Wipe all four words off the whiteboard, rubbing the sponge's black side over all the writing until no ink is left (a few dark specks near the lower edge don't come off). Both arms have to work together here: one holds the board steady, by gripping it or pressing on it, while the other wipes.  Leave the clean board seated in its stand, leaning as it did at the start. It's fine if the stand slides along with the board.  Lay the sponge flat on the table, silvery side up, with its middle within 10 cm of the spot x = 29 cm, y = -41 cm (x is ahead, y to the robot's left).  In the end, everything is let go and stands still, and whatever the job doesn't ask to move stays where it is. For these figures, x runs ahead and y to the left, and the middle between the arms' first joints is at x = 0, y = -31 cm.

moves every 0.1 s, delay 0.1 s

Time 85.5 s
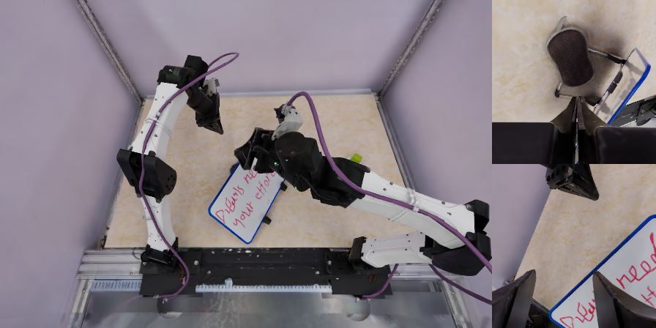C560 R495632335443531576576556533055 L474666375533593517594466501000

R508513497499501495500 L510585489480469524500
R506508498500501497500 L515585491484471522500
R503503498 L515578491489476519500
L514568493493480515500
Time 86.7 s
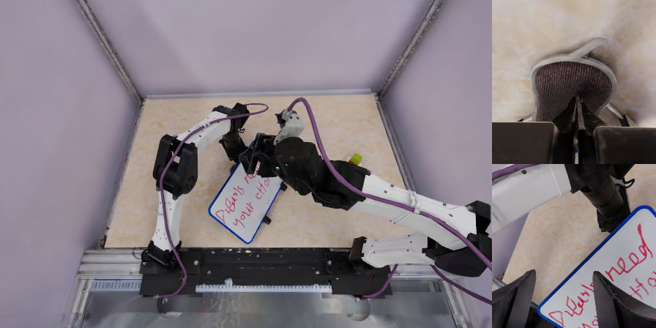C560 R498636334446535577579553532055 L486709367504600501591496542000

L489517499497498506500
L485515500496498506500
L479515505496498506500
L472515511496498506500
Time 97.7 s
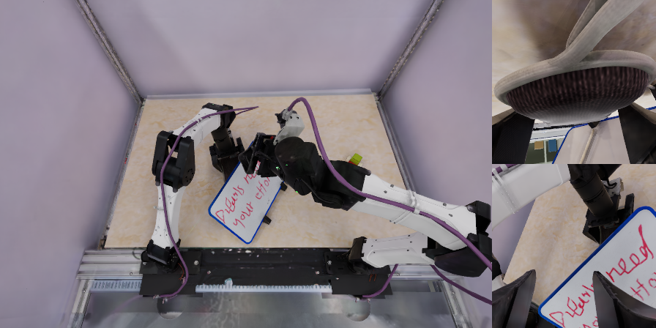C560 R498636334446534577579553532055 L479709362520595476596487526081

L486496509501503501490
L492498507
L495499505
L497499504
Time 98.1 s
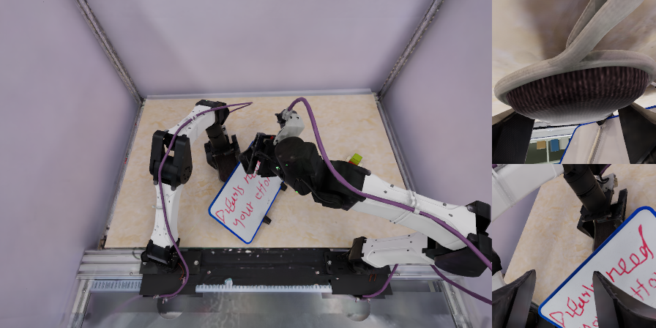C560 R498636334446534577579553532055 L475708363519595476596487525081

L497499506
L497498506
L497499506
L498500503
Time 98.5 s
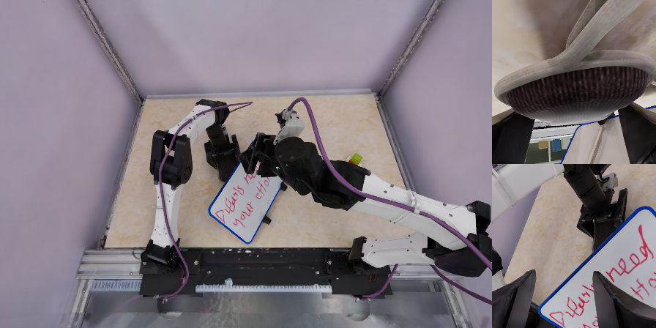C560 R498636334446534577579553532055 L475708364519595476596487524081

L498500501
hold
hold
hold
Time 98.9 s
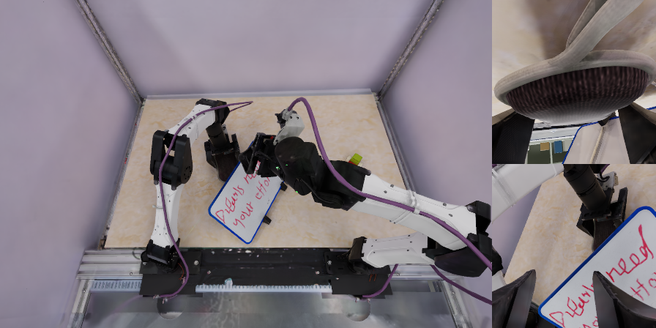C560 R498636334446534577579553532055 L474708364518596477596487524081

hold
L497493501501499498490
L496485501502498495490
L493471501504497489490
L492457500505495484490
L494440497506492475490
L498427497507490469490
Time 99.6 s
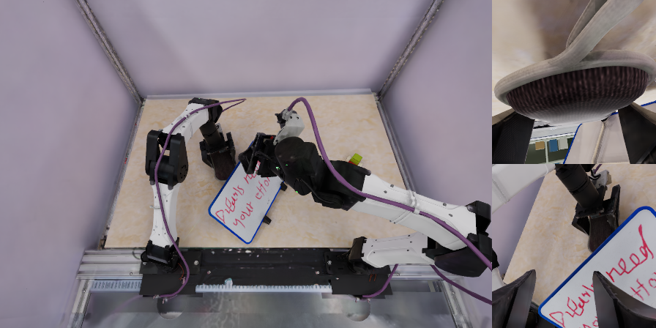C560 R498636334446534577579553532055 L470705365525594478594482528081

L503424494505489464490
L507428493503488462490
L512433489501488460490
L514435488499488460490
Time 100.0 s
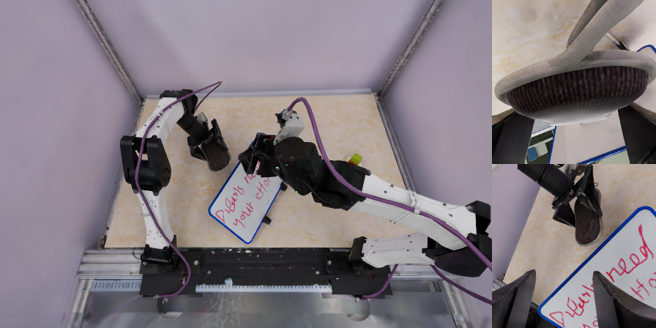C560 R498636334446534577579553532055 L467687366552585487581456538081

R497500502 L519431488501487459490
R494500503 L522425489503486459490
R489500506 L528420488504485460490
R484499508 L532415490505484461490
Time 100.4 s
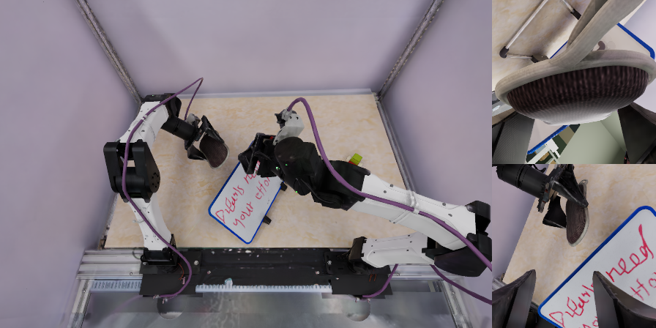C560 R497636334446535576579553532055 L469674362577564493558436551081

R481495510 L533421493506485465490
R480487511501500503500 L531427494507487469490
R484482510502500505500 L526440498506491475490
R487481509502501505500 L524451498506495480490
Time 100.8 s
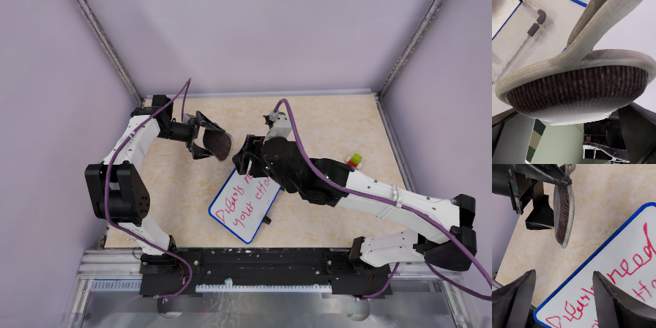C560 R493640336447539575581550531055 L475657359590543510530424557081

R492483507502501505500 L518463500505498485490
R495484506502501505500 L512474498505500489490
R496485505502501504500 L509478496505502492490
R497485505502501505500 L508480494505504493490
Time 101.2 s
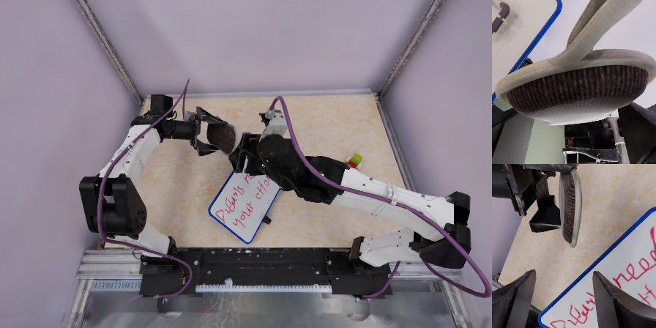C560 R491640337446538575580550531055 L479651361592535517519421559081

R497485505502501504500 L507481491506504494490
R497485505502501504500 L507482491506505494490
R497486505502501504500 L506483491506504494490
R498490504501501503500 L504487493505503496490
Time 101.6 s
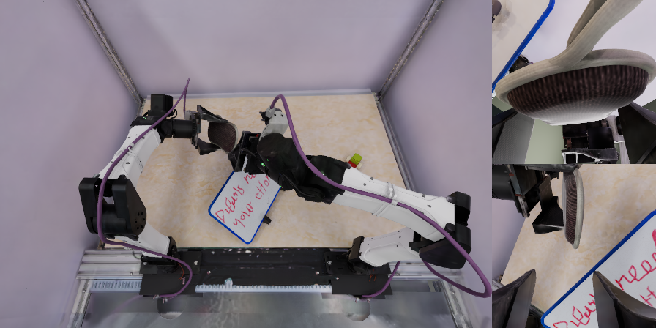C560 R490637337446537576579552532055 L480648360594532516517420557081

R499496502 L502494497503502498490
R500500501
L500503502
L500504502
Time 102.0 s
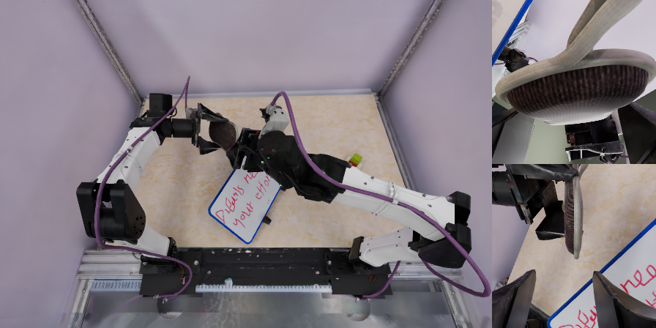C560 R489635337445535576578553532055 L481645359595528515516417554081

L500504502
L500504502
L500504502
L500504502
L500504502
L500504502
L500503502
L500502501
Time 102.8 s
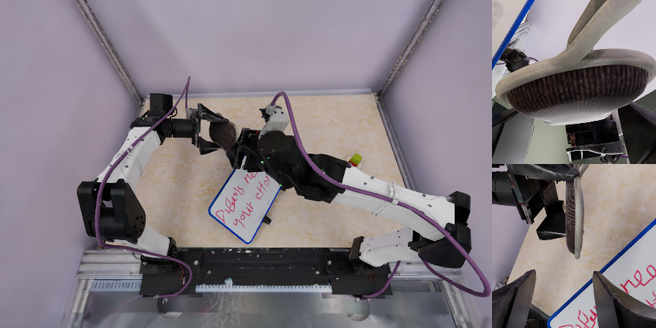C560 R489635337445535576578553532055 L481646359595528515516417554081

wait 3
R498507509
R494512518
R488517528
R482519533
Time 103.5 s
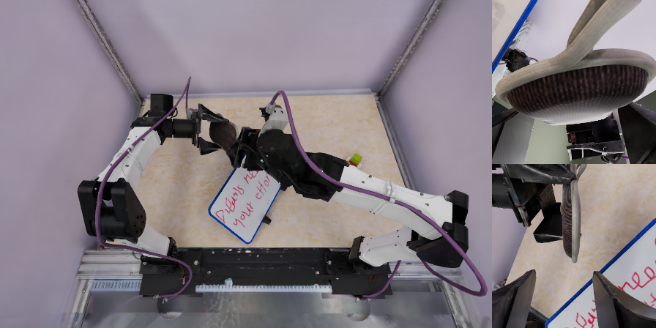C560 R489637340447536577579553530055 L481646359595528514516418554081

R478514529502498501491
R478506524503497502491
R481496517504496504485
R486490513504496504491
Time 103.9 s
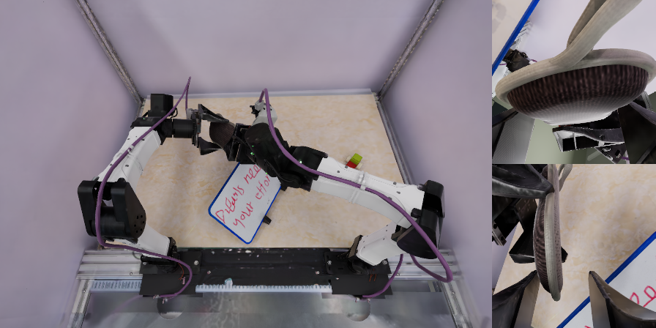C560 R485646349449540576581551528045 L481646359595529515516418554081

R491489508504497504484
R494490505504497503489
R495493503503498502492
R497495503503498501500
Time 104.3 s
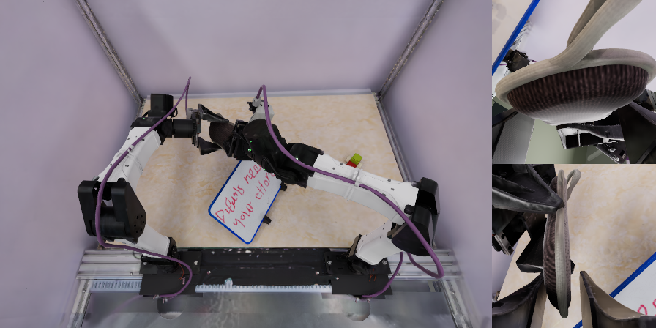C560 R483645351447537576579553529028 L481646359595529515517418554081

R497495503503498501500
R497495502503498501500
R497496502502499501490
R498498501501499500490
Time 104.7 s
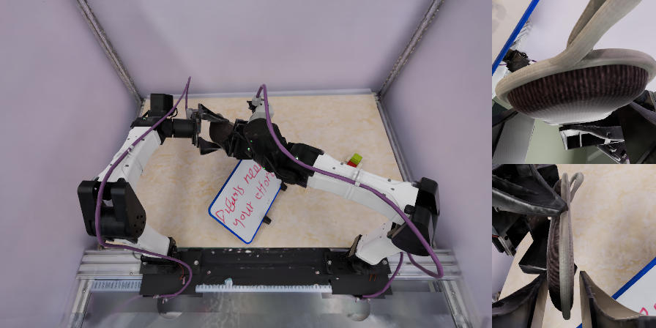C560 R482644351446536576579553531027 L481646359595529515517418554081

R499500501500499500492
hold
hold
hold
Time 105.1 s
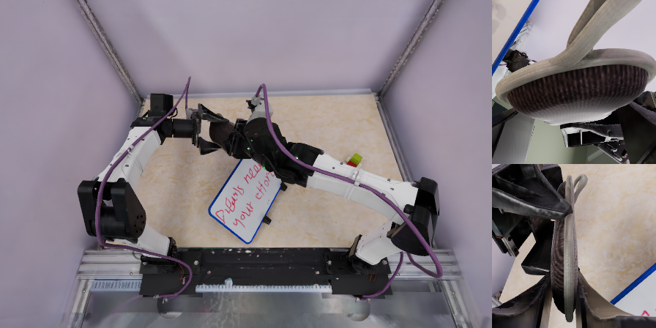C560 R482643351445535576578553532018 L481646359595529515517418554081

R500500500500501500482
R501500500500501500482
R501501500500501500488
R501500500500501500488
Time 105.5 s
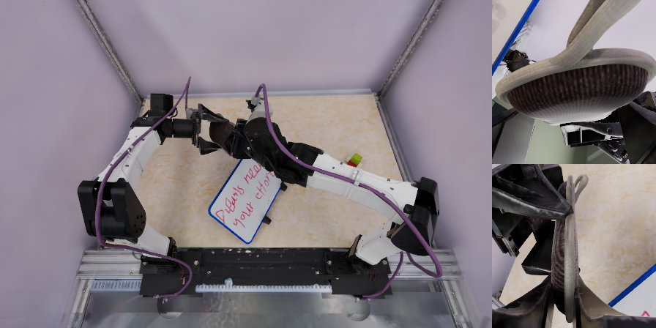C560 R482643351444535576578553533012 L481646359595529515517418554080

R501500500500501500488
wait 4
L500499500500500499514
L500499500500500499509
L500499500500500499508
hold
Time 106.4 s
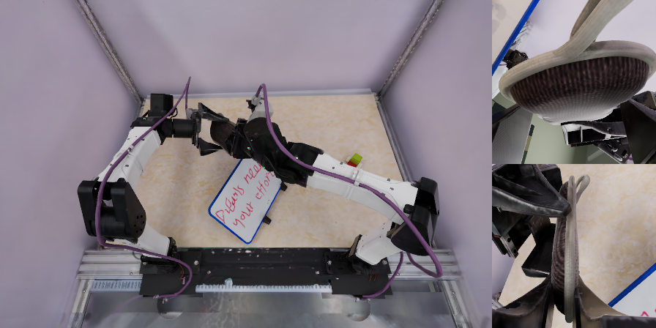C560 R482643352445535576578553532012 L481646359595529515517418554087

hold
hold
hold
L494498498
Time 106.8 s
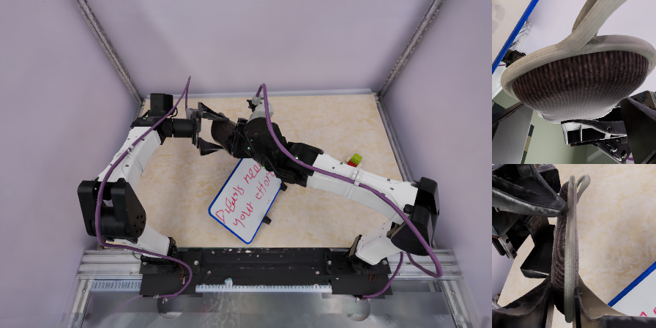C560 R482643352446535577579553532012 L481646359595529515516417554088

L489497497
L480495496
L474493495
L469489493500499502500
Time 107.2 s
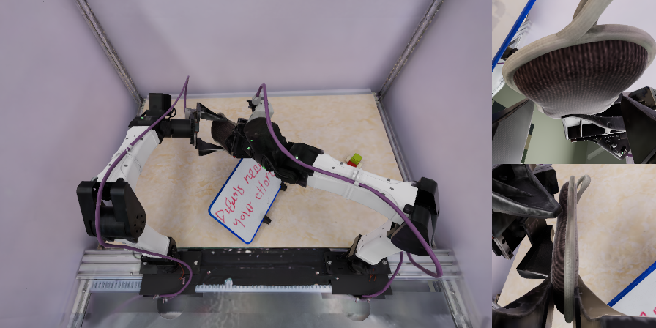C560 R482643352446535577579553532012 L479645359595528515516417553088

L470489489498499504500
R499501499507494489490 L471494491496498507500
R500501499514490479490 L471498495495497508500
R500501500526483462490 L471506503494494512500
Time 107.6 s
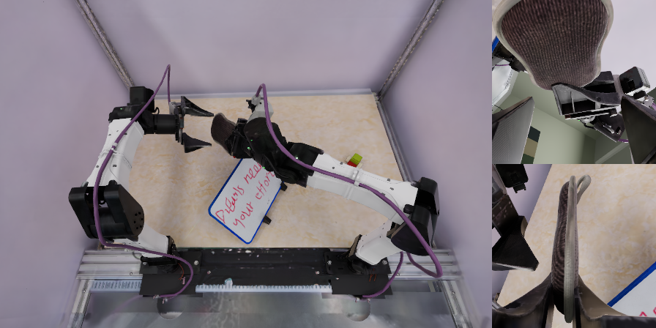C560 R482643352446535576580550534012 L470637357593530519517415549088

R500500500535478450490 L470513509494491516500
R499501499543473439490 L474518514494490519487
R501502500547471432490 L477520516494490520487
R504501503548472432490 L482521516494491518471
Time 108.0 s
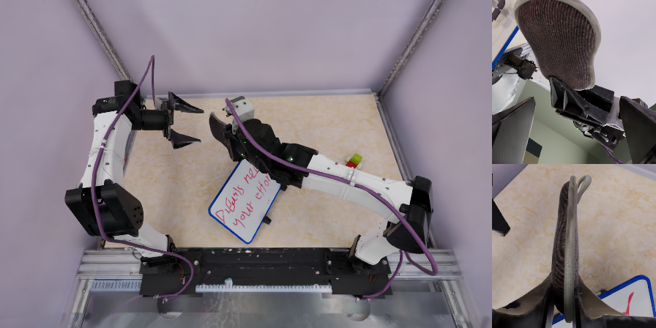C560 R481643351443535575581504559012 L463636360588540527522416550080

R505499505547473435490 L484522515493492515479
R505496505539478446490 L493525514493494511485
R504496504532483456490 L501526514493495507500
R502499503522489471490 L510529515493496505500
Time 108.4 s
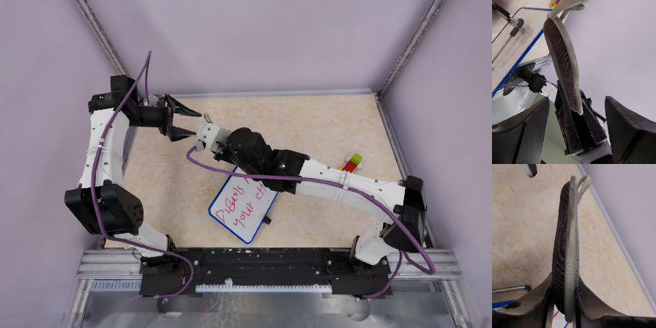C560 R482643352443536574547441565012 L460638363581549531529419551056

R501502502514494481490 L517532516494497504500
R500503502508497489490 L519530514495498504491
R499505501505499494490 L516525515497497504491
R499505500503500496490 L509520513498497504485
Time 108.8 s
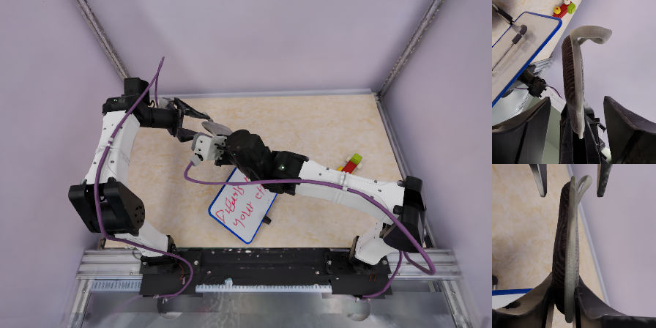C560 R483642352444537574531426560012 L466644365581551529530422555050

R499506500503500497490 L505517512498496503491
R498506499502500497490 L501515509498497503484
R498505499 L499514507498497503489
R499502500 L498512505498498504492
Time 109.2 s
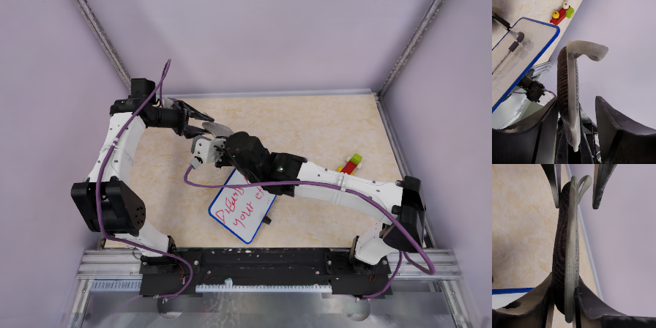C560 R483643353445536575528423558012 L468646367580551530529422555033

R499502499 L499511504498498503500
R499502498 L499511503498498503500
R499502498 L499511503498498503500
R499502498 L498510503498499503489
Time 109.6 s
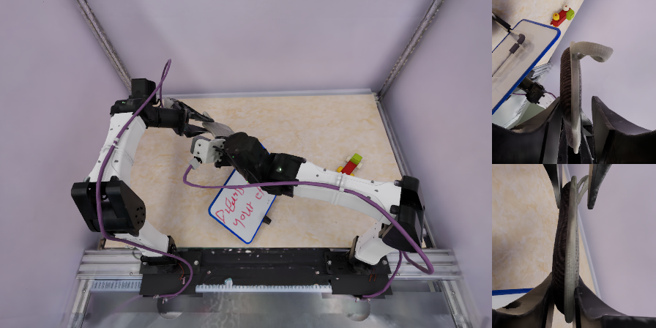C560 R483643353446536576528423557012 L468646368580552531529422555029

L499507502499499503489
L499505501499500502492
R500502499 L499504501
R500502499 L500503500
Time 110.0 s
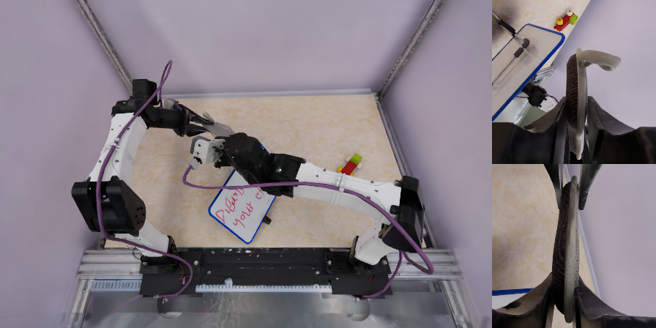C560 R483643353446535576529423557012 L468648368578554532530423556019

L500503500
L500502500499500500482
L500501500499500500482
L500500500500500500489
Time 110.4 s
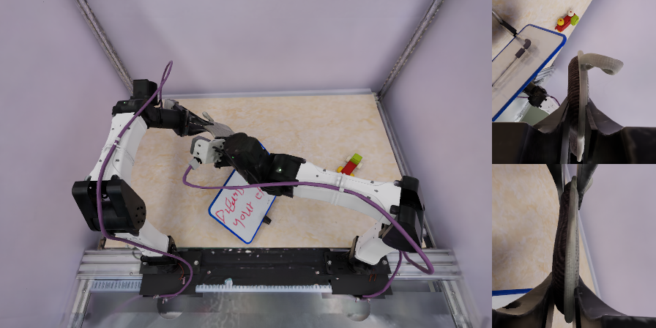C560 R483643353446536576529423557012 L468649368578554531530424557012

L500500500500500499490
L500500500500500499490
hold
hold
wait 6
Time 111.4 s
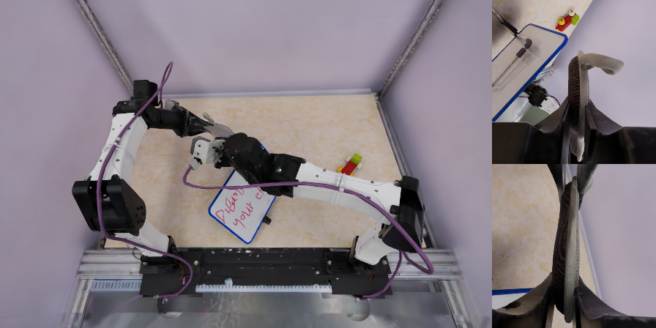C560 R483643352445536576528423557012 L468649368578554531530424557011

L500498500
L500498500
L500498500
L500497501
L500497501
L500497500
L500497500
L500498500
L500498500
L500498500
L500498500
L500498500
L500498500
L500498500
L500498500
hold
L500498500
L501498500
R500499500500500501538
R500499500500500501538
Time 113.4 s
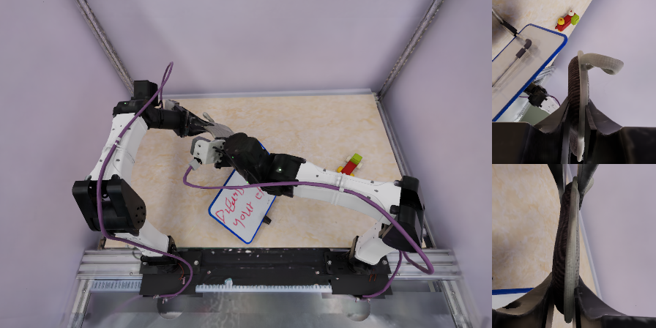C560 R483643352445536575528423557014 L468649368578554531530424557011

R500499500500500501534
R502498502
R502496502 L499501498
R502496502 L499501498
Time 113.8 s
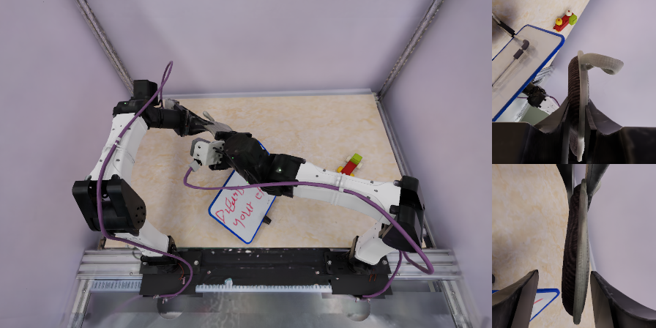C560 R482644352444537574527424559049 L468649369579553532530423556011

R502496502 L499501498
R507493495 L500501498
R511490488 L500501498
R519485478 L500501498
R523479468 L499500498
R524477467496505509510 L500499500502502502490
R523480471490509515510 L500498502506504503490
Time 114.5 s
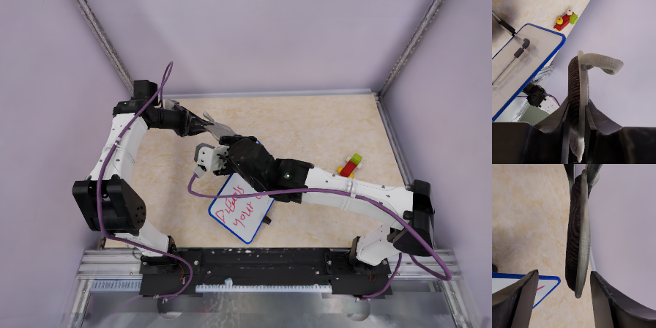C560 R486641346444537574526423558050 L468649368579553531530423557011

R518489482480515527536 L501494507517512508490
R513497490472519536529 L502493512527518512490
R505501499465524547521 L505491515540528518490
R499500506460527555500 L509494515549535523490
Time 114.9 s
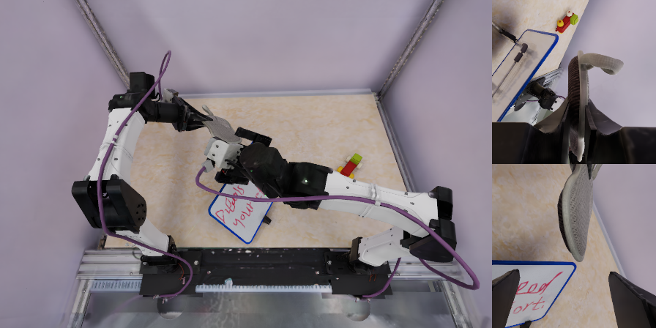C560 R490638340444536574549442565087 L468643370579552533539417539011

R491500517458528560500 L512496509556540526490
R483499523458528563500 L512498505559541528490
R473501528462524559500 L510503500557539528490
R463503532467521554500 L508505500555537527490
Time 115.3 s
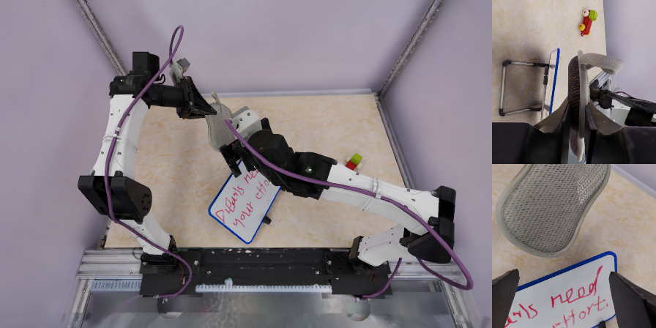C560 R491642345448537577582499557087 L472635372580551533559423476011

R461503531474515544500 L505510501546531523490
R464499529480511536500 L502509501538525520490
R471491522489507526500 L500506502526516514490
R477484517495504519500 L499503502517509510490
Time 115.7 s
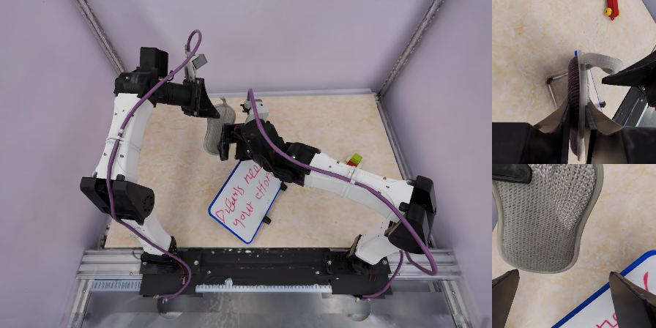C560 R484649354449540576584540535087 L475636371580553530557453433011

R483481511499501513500 L498501501511504506490
R487482508500500510500 L498499501508502504490
R491485507501500507500 L499499500506501503490
R492487507501500506500 L500500501505501503490
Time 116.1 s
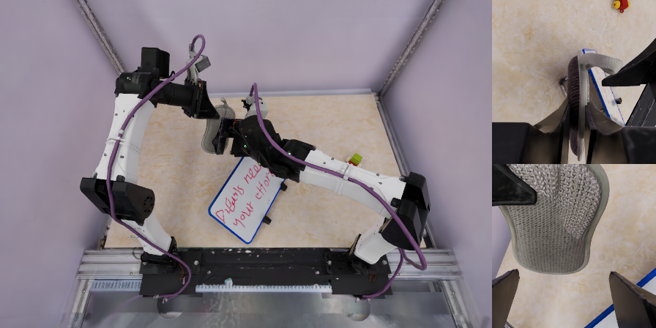C560 R481648355447539575581549532087 L475636371579553531555462426011

R492488506501500505500 L500502502503500503490
R493488506502500505500 L501503502
R494489506502501504500 L500503503
R496493504 L500502503
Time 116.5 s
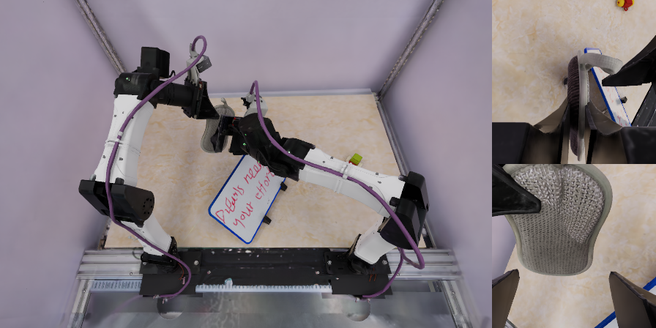C560 R479646356446537576579552532087 L475636371578554532555465424011

R498496502 L500501502
hold
hold
hold
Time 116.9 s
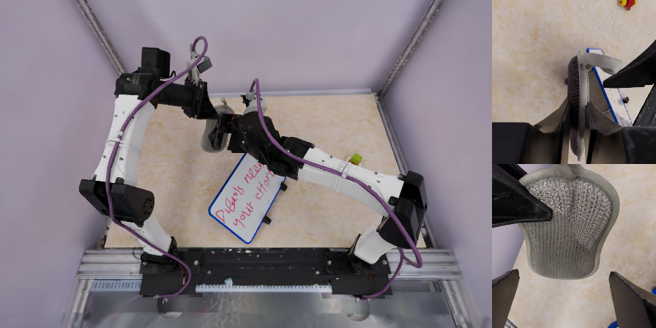C560 R478644357445535576578553532087 L475637371577555532556466424011

hold
hold
hold
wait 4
R500503504501493507500
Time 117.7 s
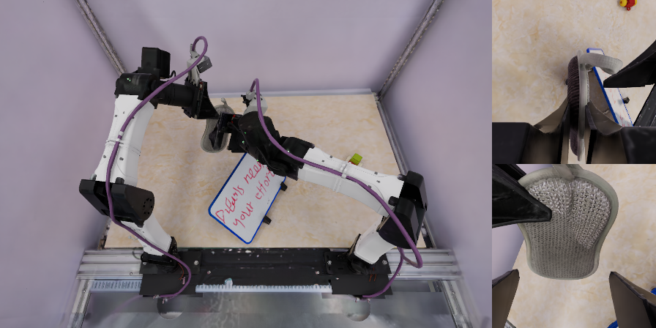C560 R479644357446534576578553532087 L475637372577555532556466424011

R498504508502486515500
R496507511502484517500
R493503510502485515500
R484489505504487513500
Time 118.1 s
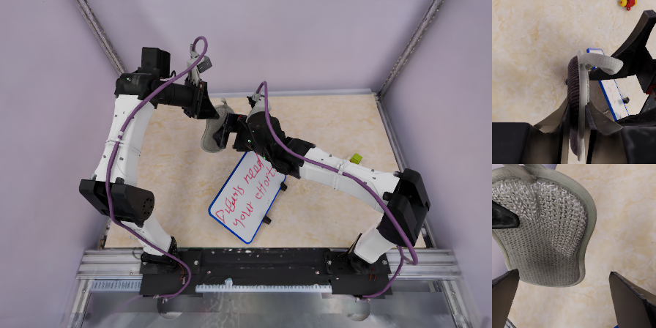C560 R481650363440532573573559535087 L475637372577555532556466424011

R479489503504490510500
R482499500502492505500
R487504501500494502500
R490496498501496502500
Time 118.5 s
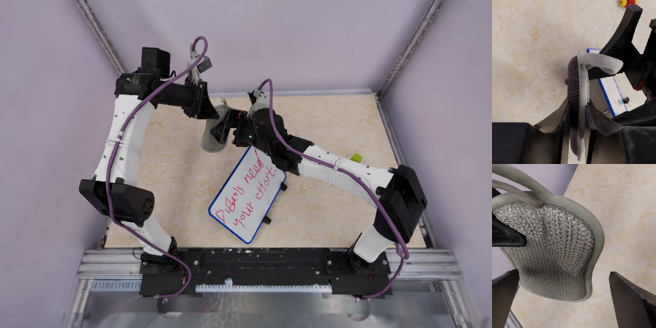C560 R477649365433525570566563540087 L475637372577555532556466424011

R490488496502496503500
R488486496501499502500
R488487498500501500500
R486492498496506495500
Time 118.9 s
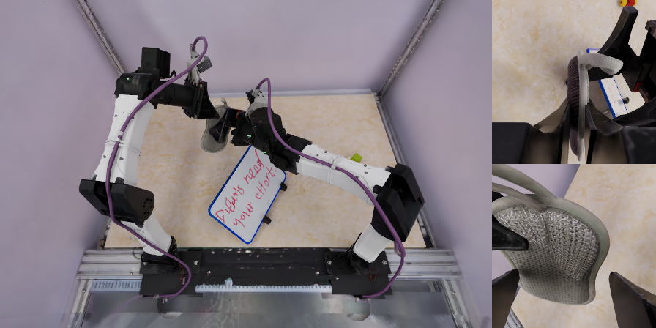C560 R476648366432523570565564541087 L475637372577555532556466424011

R487500498493510490500
R491508498491513486500
R494509497491513487500
R498508494493508492500
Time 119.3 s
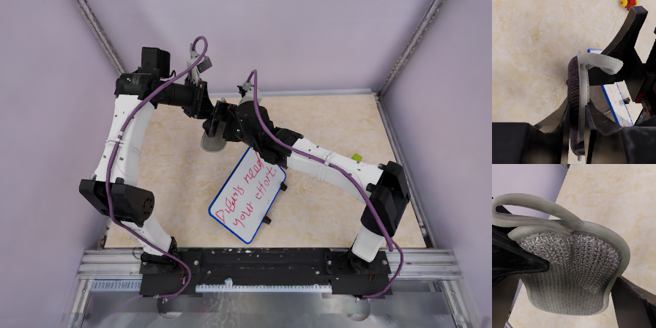C560 R472645367442531576574559532087 L474637372577555533556467424011

R500505493496503497500 L501500498
R502502494498500500460 L501500498
R502503495499499500460 L501500498
R502502494499499500460 L501500498
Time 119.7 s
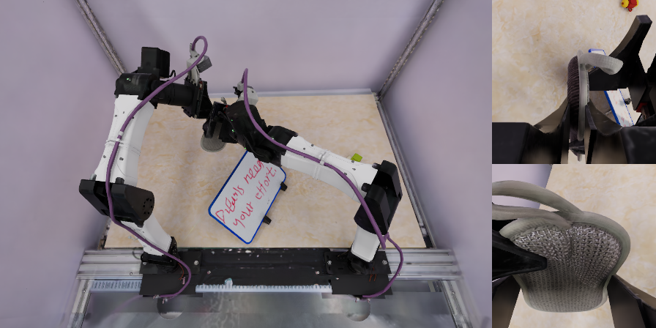C560 R472647367448537577578556526081 L474636372577555533556467424011

R501502494499499500460 L501500498
R501502494499499500460 L501500498
R501502494 L501500498
R501502494 L501500498
R501502494 L501500498
R502502495
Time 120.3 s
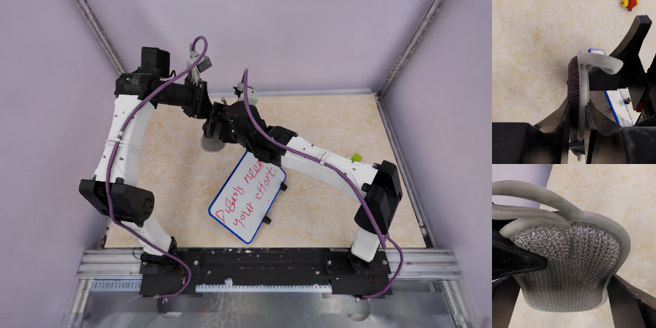C560 R472647367448537577578557526081 L474637372577555533556467424011

R502501496
R501501497
R501501498
L500499502
